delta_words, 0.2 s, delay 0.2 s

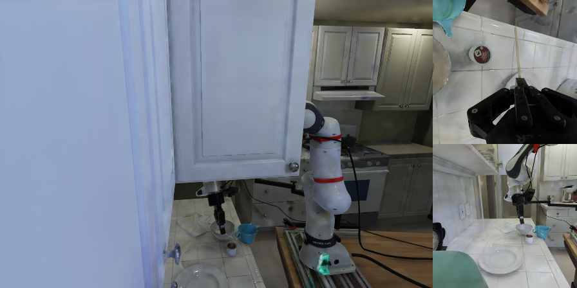R 28 622 875, 21 83 -51, 17 -55 -82, 4. Camera 770, 0 25 97, 100 0 0

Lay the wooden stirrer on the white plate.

R left 36 down 19 near 34 tipnear 8 cw 19 tipright 11 close 4
